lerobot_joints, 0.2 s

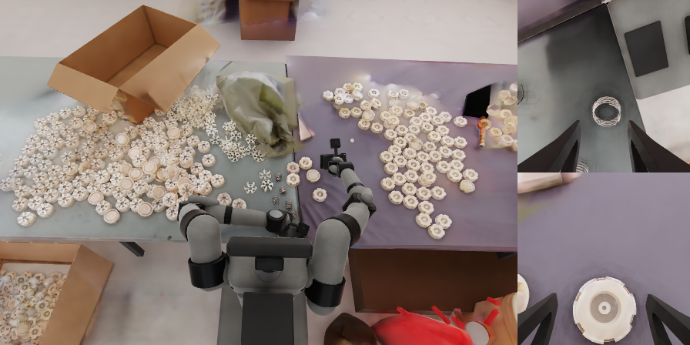R joints -43 28 -48 -45 60 16 -3, 627 -304 50, 70 6 -71, 10 -100 1, 73. L joints -40 20 -89 -118 -27 73 -59, 251 -68 46, -3 -9 -100, -94 33 0, 39. Camera -188 19 1233, 52 1 -85, 3 -100 0
{"right_j1.pos": -43.4, "right_j2.pos": 28.2, "right_j3.pos": -47.6, "right_j4.pos": -45.1, "right_j5.pos": 60.0, "right_j6.pos": 16.5, "right_j7.pos": -2.5, "right_grip.pos": 82, "left_j1.pos": -39.9, "left_j2.pos": 19.8, "left_j3.pos": -88.9, "left_j4.pos": -118.3, "left_j5.pos": -26.9, "left_j6.pos": 73.1, "left_j7.pos": -59.3, "left_grip.pos": 43}

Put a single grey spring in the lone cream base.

{"right_j1.pos": -42.8, "right_j2.pos": 26.8, "right_j3.pos": -46.1, "right_j4.pos": -42.9, "right_j5.pos": 58.1, "right_j6.pos": 15.8, "right_j7.pos": -3.8, "right_grip.pos": 82, "left_j1.pos": -39.2, "left_j2.pos": 20.3, "left_j3.pos": -88.9, "left_j4.pos": -117.8, "left_j5.pos": -27.1, "left_j6.pos": 71.9, "left_j7.pos": -58.6, "left_grip.pos": 43}
